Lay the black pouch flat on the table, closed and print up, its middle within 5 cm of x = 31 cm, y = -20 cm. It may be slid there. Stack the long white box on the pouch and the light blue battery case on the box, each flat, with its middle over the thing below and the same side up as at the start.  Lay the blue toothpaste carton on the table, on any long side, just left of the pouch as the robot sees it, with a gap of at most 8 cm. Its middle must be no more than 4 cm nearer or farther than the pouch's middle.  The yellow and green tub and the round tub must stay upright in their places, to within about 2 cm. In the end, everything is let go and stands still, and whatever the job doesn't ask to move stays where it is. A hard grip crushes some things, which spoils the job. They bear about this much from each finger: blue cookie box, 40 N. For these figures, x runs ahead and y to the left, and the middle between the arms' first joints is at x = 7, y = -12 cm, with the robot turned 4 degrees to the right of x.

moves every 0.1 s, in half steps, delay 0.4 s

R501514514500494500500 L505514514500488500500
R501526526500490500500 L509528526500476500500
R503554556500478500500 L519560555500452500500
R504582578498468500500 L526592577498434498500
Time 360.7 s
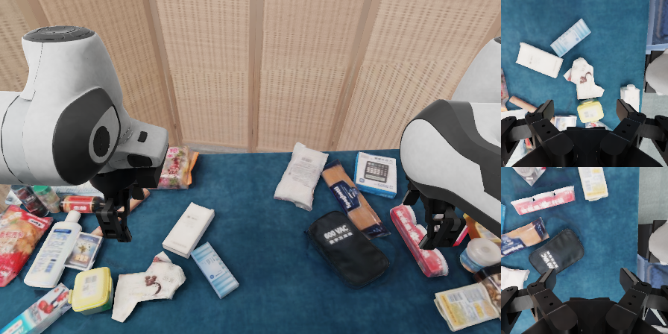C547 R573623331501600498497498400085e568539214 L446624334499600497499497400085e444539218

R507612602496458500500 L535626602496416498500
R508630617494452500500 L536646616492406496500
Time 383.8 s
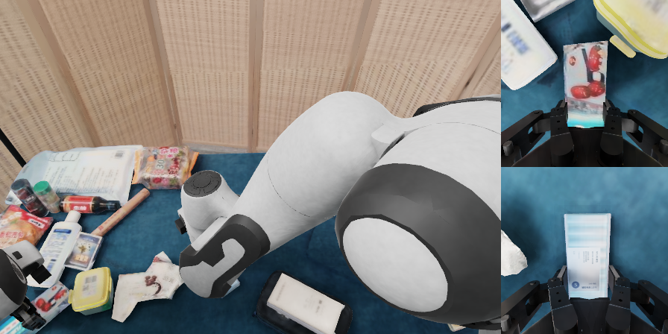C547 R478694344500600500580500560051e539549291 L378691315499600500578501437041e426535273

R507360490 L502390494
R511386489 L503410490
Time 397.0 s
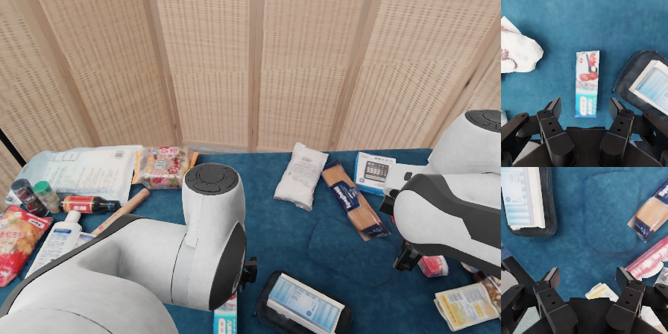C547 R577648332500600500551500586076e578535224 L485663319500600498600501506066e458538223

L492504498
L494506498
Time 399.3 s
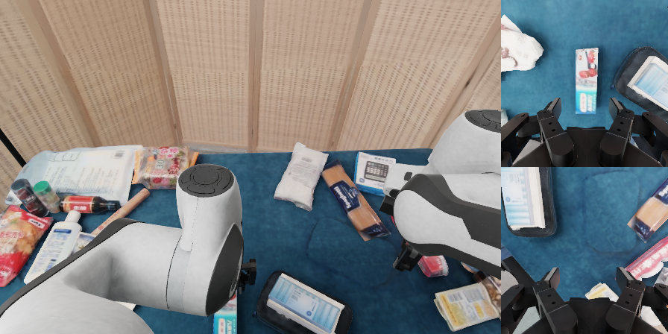C547 R577648332500600500551500586076e578535224 L485661318500600500600500505066e457539219

done
